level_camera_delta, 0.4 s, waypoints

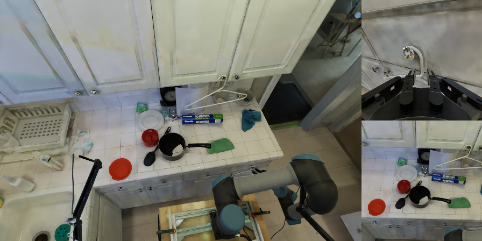R 574 1423 512, -53 39 75, 83 10 54, 26. Camera 1245, 0 82 57, 100 0 0

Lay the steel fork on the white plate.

R516486479500500500499
